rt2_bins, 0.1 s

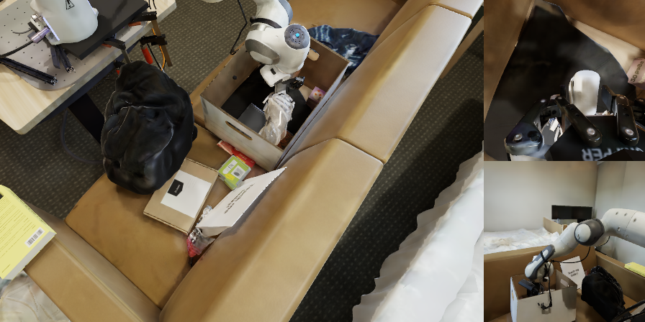R 594 335 127, -17 25 -95, 91 41 -6, 57. Camera 920 -367 1029, -26 37 -89, 81 58 0

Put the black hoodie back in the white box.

0 130 126 143 128 128 128 87
